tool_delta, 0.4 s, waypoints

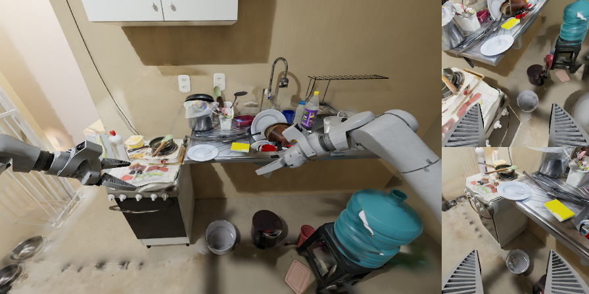R 185 438 525, -55 71 45, 63 0 78, 119. L -366 453 477, 52 70 49, 50 21 -84, 119. Base. Camera 567, -1 56 83, 100 1 0

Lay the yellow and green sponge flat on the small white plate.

R500500500500500500501 L500500500500500500501 B520498496
